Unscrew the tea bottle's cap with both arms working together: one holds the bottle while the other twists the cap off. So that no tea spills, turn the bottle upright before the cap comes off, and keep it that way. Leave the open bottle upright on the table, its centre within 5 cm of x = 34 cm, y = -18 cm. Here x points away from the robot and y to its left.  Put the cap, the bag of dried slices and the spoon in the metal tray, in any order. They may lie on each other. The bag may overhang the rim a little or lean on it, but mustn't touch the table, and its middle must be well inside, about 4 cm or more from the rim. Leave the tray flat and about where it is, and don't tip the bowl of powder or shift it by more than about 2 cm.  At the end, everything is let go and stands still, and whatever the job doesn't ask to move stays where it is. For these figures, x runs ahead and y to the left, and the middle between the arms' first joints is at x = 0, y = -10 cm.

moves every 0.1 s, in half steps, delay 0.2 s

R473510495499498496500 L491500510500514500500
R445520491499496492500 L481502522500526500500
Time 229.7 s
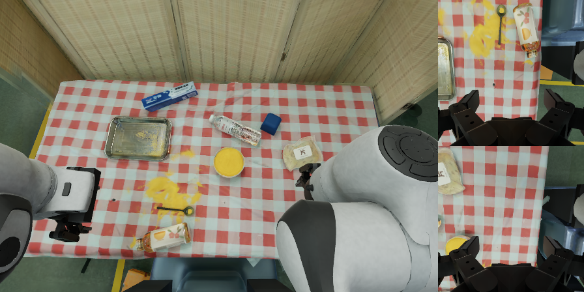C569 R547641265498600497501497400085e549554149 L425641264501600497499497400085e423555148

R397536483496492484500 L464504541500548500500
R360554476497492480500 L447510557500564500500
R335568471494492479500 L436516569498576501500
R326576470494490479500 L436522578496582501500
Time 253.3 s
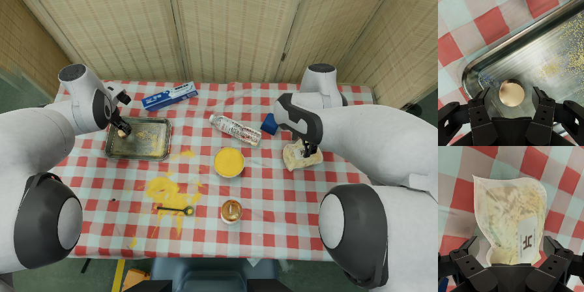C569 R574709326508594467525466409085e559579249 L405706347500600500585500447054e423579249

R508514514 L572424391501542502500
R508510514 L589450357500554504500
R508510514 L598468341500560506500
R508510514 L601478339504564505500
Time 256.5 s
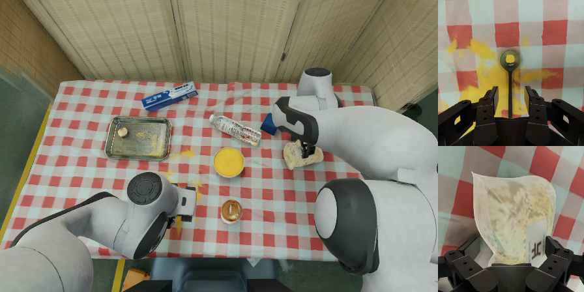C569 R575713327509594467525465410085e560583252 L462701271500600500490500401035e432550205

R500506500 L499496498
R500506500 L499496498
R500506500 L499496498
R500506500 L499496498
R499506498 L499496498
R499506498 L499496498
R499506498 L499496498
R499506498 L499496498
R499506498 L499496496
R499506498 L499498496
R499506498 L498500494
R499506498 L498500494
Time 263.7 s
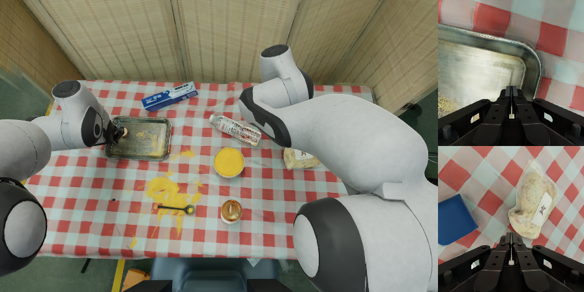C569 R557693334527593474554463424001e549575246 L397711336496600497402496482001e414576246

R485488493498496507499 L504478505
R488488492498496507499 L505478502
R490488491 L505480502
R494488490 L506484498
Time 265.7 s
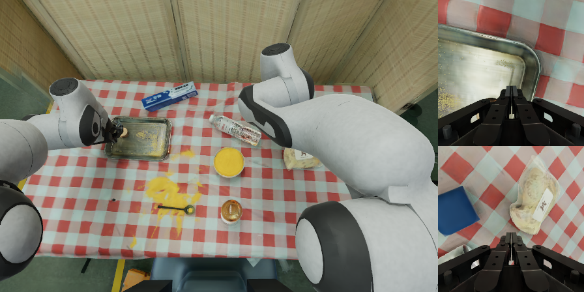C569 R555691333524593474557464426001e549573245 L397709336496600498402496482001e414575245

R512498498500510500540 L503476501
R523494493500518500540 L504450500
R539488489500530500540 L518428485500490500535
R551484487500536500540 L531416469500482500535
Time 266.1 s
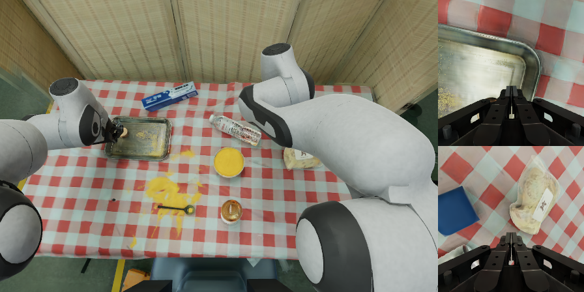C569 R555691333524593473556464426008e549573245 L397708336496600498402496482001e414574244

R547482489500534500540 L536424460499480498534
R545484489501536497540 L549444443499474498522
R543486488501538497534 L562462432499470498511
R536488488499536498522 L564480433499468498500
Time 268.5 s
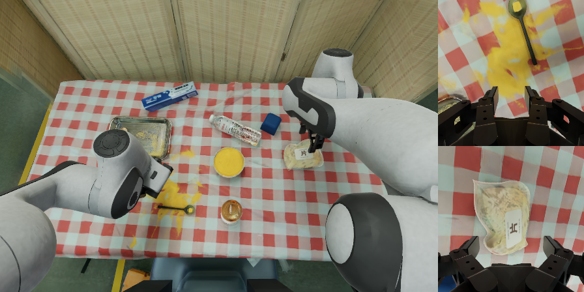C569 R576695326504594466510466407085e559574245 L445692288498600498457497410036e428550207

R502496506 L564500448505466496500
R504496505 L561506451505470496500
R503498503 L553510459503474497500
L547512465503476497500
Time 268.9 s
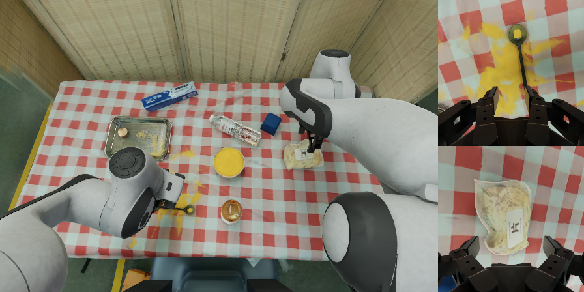C569 R576695326505594466510466407085e558574245 L454693279499600498474498404036e429549203

L541512474503480497500
L532506483503484497500
L525510493503490497500
L519514499503494497500
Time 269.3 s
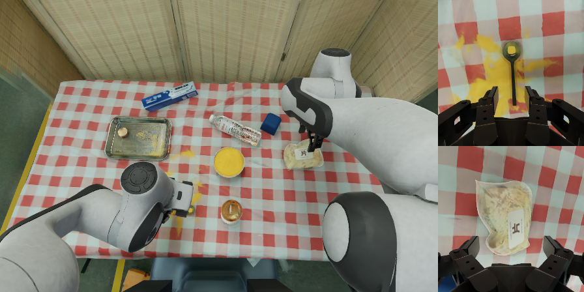C569 R576695327505594467510466406085e558574245 L459695273499600499485499401036e431548201

L518518502
L518522502
L519526504
L519528506
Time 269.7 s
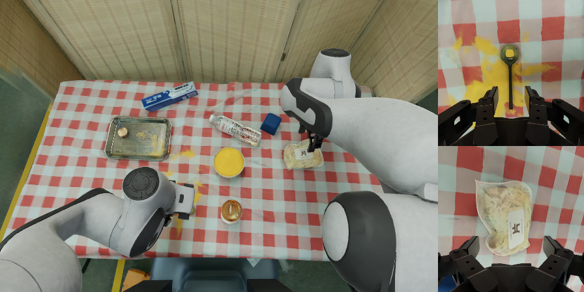C569 R576695327505594466510466406085e558575245 L460697272499600500488500401036e431548202

L519528506499498498500
L520522507
L518518508
L519512510
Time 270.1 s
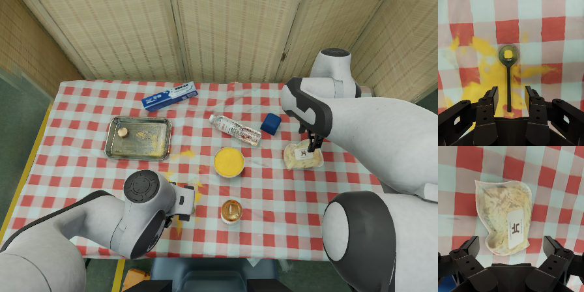C569 R576695327505594466510466407085e558575245 L460699271500600500489500401036e431549203

L518510513
L518510513
L518510513
L517510511
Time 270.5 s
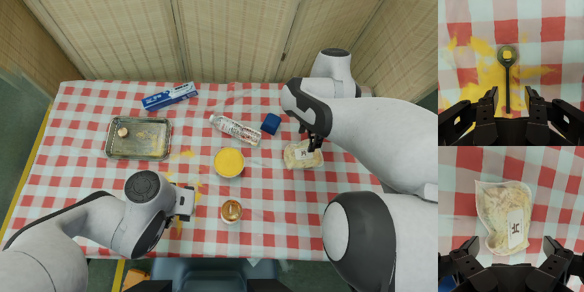C569 R576695327505594466510466407085e558575245 L460699271500600499489499401036e432549204

L511508511
L504504511
L499502509
L496500506
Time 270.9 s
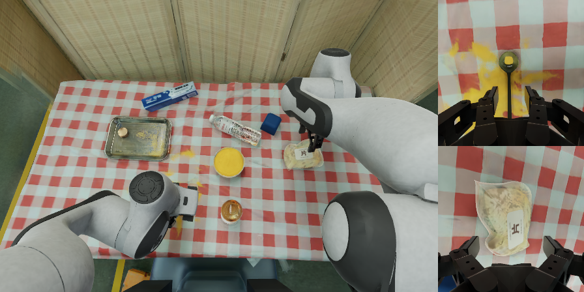C569 R576695327505594466510466407085e558575245 L463700271500600500489500401036e432550206

L496498501
L497496499
L499496496
L499496496
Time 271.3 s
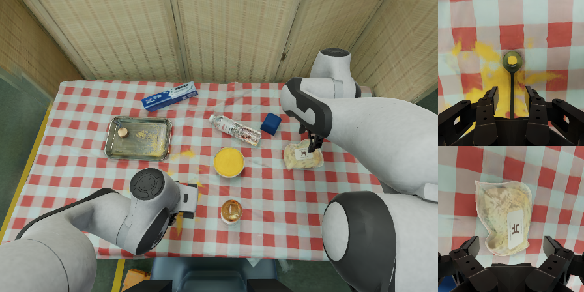C569 R576695327505594466510466407085e558575246 L463701273501600500489500401036e433550207

L499496496
L499496498
L497496499
L497496499
L497496499
L497496497
L497496499
L497496499
L497496499
L497496497
R501522497499500503500 L496518495
R501546497499498503500 L493542494501500502500
R501564497 L493558494
R500574500 L497568497
R501568504 L501570497
R502558506 L506560500
R503544507 L509548501
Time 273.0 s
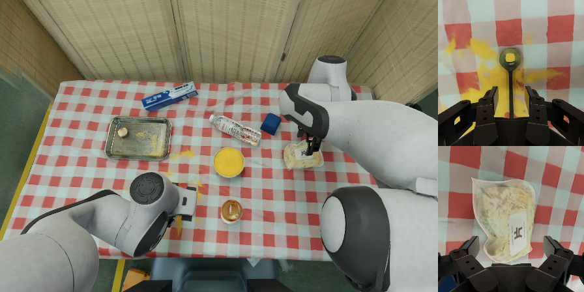C569 R576702325504593464510464407085e559578248 L461705272500600501487501401036e433551210

R502532510 L510536505
R502526512 L510528509
R502524512 L511526511
R502520512 L511524511
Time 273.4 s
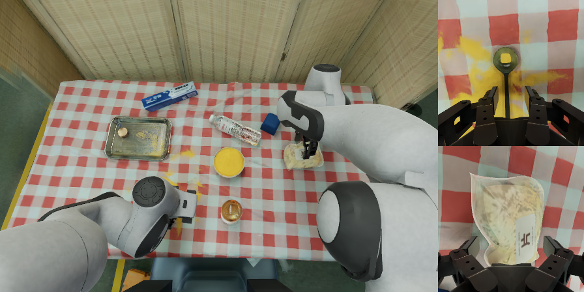C569 R576709325504593464511464407085e559581250 L461710270500600500487500401036e435553215

R502522512 L511524511
R504522511 L511522511
R504522511 L511522511
R505518513 L509522507
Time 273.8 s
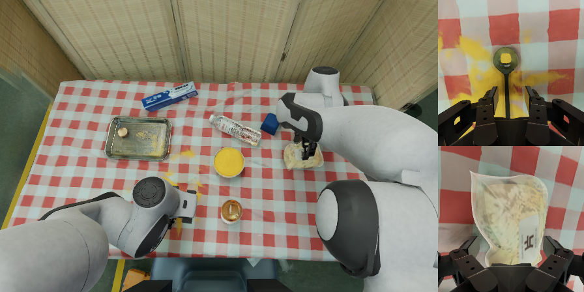C569 R576711325504593464511464407085e560582251 L461710271500600500487500401036e435554216

R505512513 L507518506
R505510513 L503512503
R505510513
R504510511 L498496501
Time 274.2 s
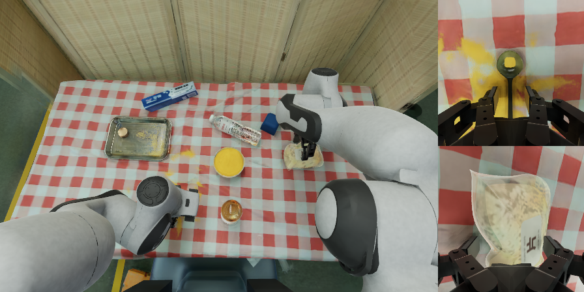C569 R576712325504593464511464407085e560582251 L462713272500600500489500401036e436555219

R504510511 L497494499
R504510509 L497494499
R503508507 L497494499
R503506503 L497494499
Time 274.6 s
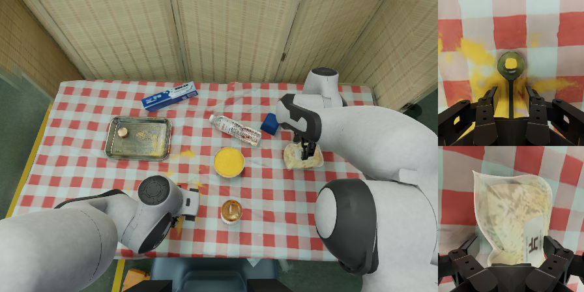C569 R576713325504594465511465407085e560583251 L462713272500600500489500401036e436556220

R503502503 L497494499
L497494499
L497494499
L497494499
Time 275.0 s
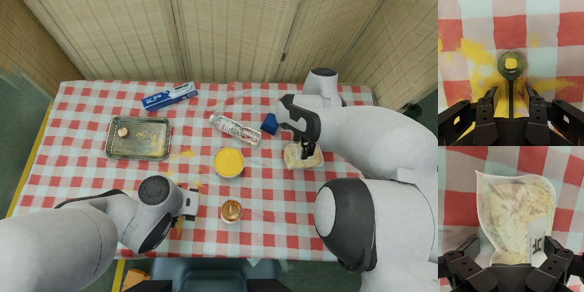C569 R576713326504594466511465407085e560583252 L462713272500600500489500401036e436556220

L497494499
L497494499
L499494498
L499494498
L501494497
L500496496
L500498494
L499500492
L499500492
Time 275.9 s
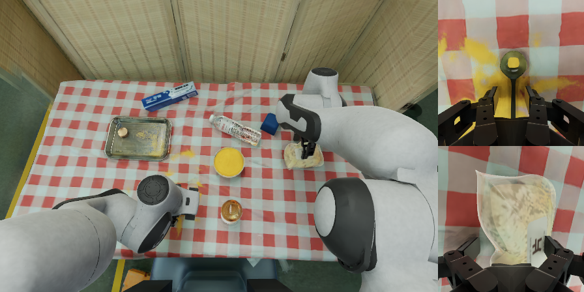C569 R576713327504594466512466407085e560583252 L462713273500600501489501401036e436555219

L500500494
hold
hold
hold
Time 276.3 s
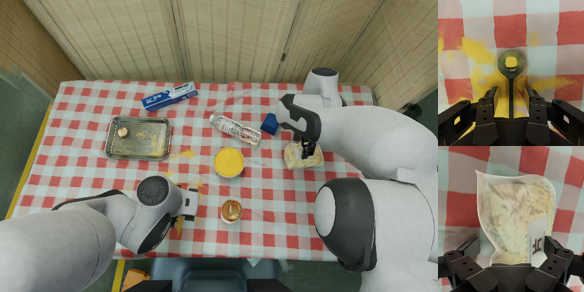C569 R576713327504594466512466407085e560583252 L462713272500600500489500401036e436555219

hold
R499502496500498500460 L502500499500500500464
R499502496500498500460 L500500500500500500464
R499502496500498500460 L500500500500500500465
R497502497500500500460 L500500500500500500479
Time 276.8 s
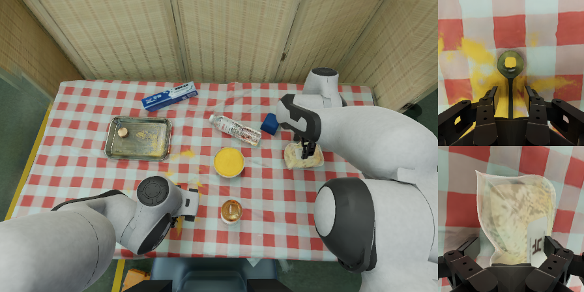C569 R576713327504594466512466407078e560583252 L462713272500600500489500401028e436555219

R493514488498500501460 L500500500500500500493
R491518486498500501460 L500500500500500500494
R491518486498500501460 L500500500500500500494
R491518486498500501460
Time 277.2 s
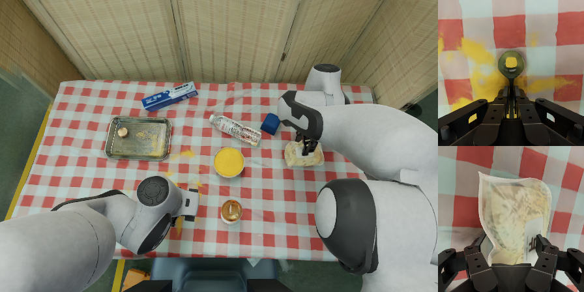C569 R577711328505594467512466407062e560583251 L462713272500600500489500401006e436555219

R491518486
R491518486
R491518486
R491518486
R491518486
R491518486
R491518486
R491518486
R491518486
R491518486
R491518486
R491518486
R491518486
R491518486
R491518486
R491518486
R491518486
R491518486
R491518486
R491518486
R491514486 L498474501
R491512486 L497448503
R491508486 L479420523500512500494
R491506486 L459400544501522497494
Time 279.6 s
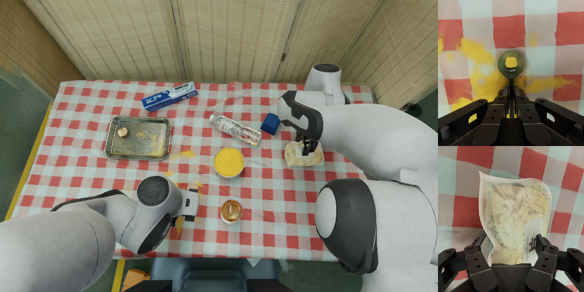C569 R577711328505594467512466407061e560583251 L462712272499600500489500401006e436554217

R489502487 L427410573501538497494
R489498487 L404428597500550496494
R489496487 L393450613500556496494
R488492485 L392470620499560496494
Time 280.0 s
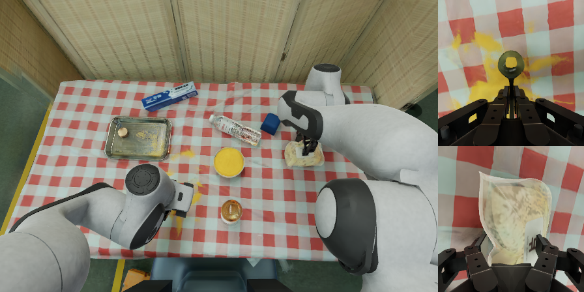C569 R577711328505594467512466407061e560583251 L456699277498600501475500403006e431550208

R488490485 L394484626496562495494
R488486485 L398492627494562496494
R488484485 L401506632494564496494
R488480485 L400516637494564496494
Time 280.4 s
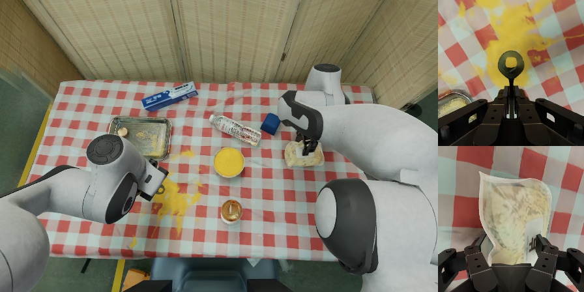C569 R577710328505594466512466407061e560583251 L439690292498600502446501416006e426550207

R488478485 L398526637495564493494
R488474485 L397532640495564493494
R488474485 L395538641495564493494
R488476485 L395540641495564493494
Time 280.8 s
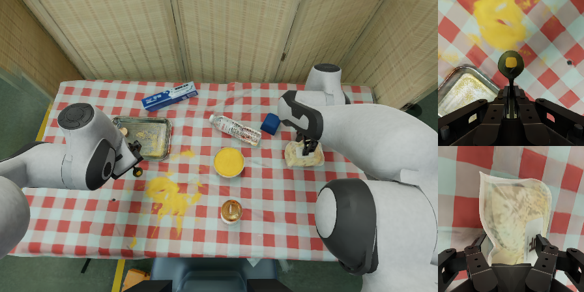C569 R577710328505594466512466407061e560582251 L423687309497600502421499438006e423553215

R486478486 L398546637495562493494
R486480486 L404552635495562493494
R486482486 L430572608497548493494
R486486486499500503460 L455590584498534494494
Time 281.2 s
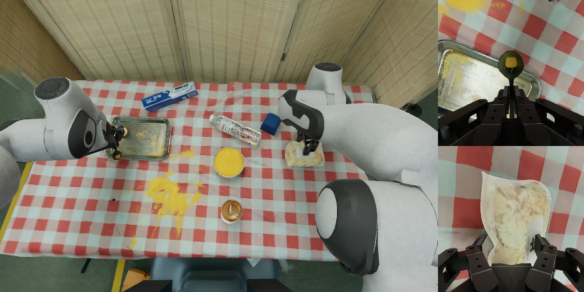C569 R578709328505594466512466407058e560582251 L406689325497600501406498467006e418559228

R487490488499500503460 L480606555498518494494
R490494491499500503460 L495612536498512494494
R493496494501502502460 L498594529500508496494
R497496499500502500460 L497576525503506497494
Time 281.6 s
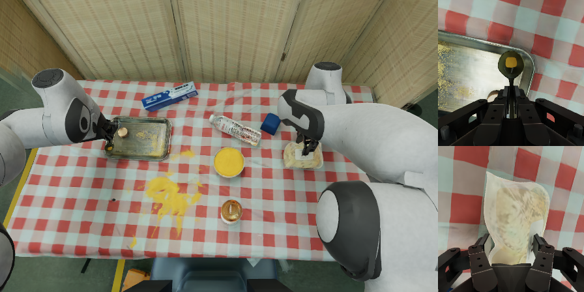C569 R576708327505594466513465407054e559581250 L399697334498600499402498482006e413568238

L492550524503504497494
R501498504 L492534524504504499494
L490524523
L491522523
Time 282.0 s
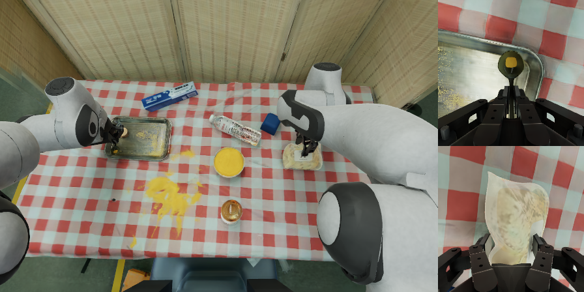C569 R576707326505594466513465407053e559580249 L399706335499600498402499483006e412572243

L491524521
L492524518
L491524516
L492520514
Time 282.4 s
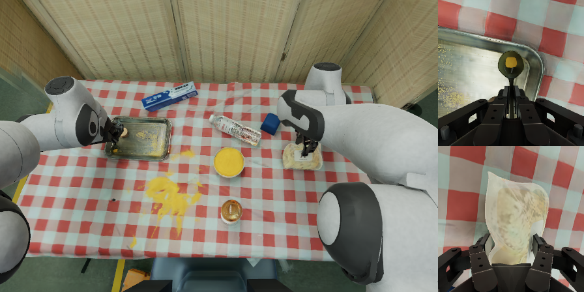C569 R576707326505594466513465407053e559580249 L399706336499600499401499483006e412573243

L495514508
L500504504
L503496501
L504492499
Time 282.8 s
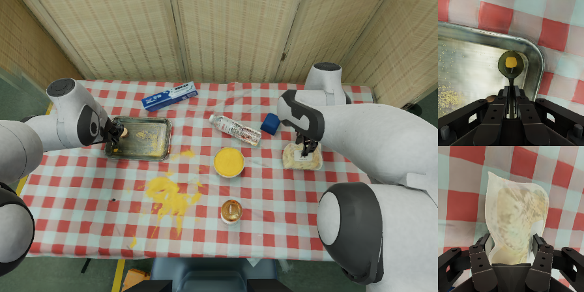C569 R576707326505594466512465407053e559580249 L398709338500600500401500484006e411575245

L503492497
L502494495
L500494494
L500494494
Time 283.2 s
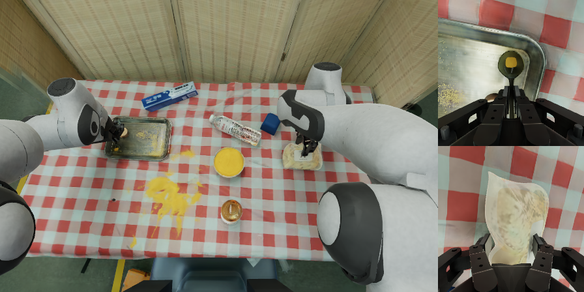C569 R576707326505594466512465407053e559580249 L398709339500600500401500485006e411576245

L500494494
L500494494
L500494494
L502496493
L501498491
L501500491
L501500491
L500500494
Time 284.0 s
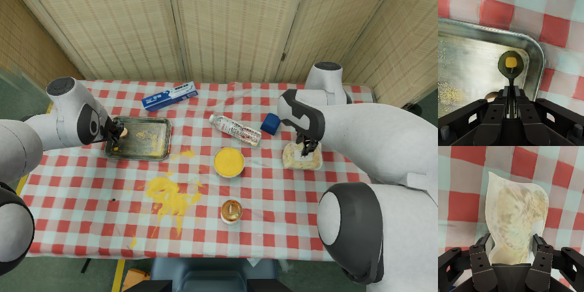C569 R576707326505594466512466407052e559580249 L398708339500600501401500485006e411575245

hold
hold
hold
hold
